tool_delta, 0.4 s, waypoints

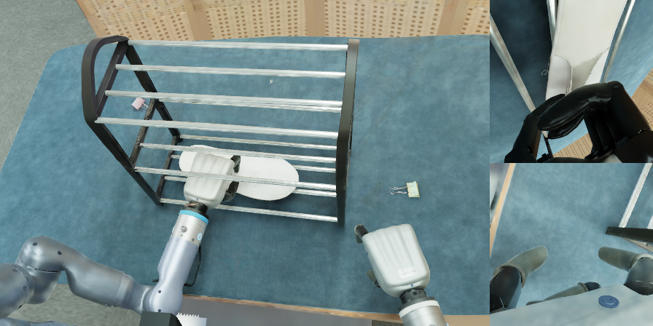R 91 796 249, -28 92 27, -20 -34 92, 49, tips 8 98 121, 0 141 141, -12 84 85, -29 82 72, -45 83 62. L -156 819 448, 49 79 38, 15 -50 85, 15, tips -6 94 110, 10 114 143, 21 81 96, 34 87 76, 51 86 67. Camera 893, -14 85 50, 99 17 0

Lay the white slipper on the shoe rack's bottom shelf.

R501500500500500499508t500500500i500499500 L502502501500500500485t500500502i500500500
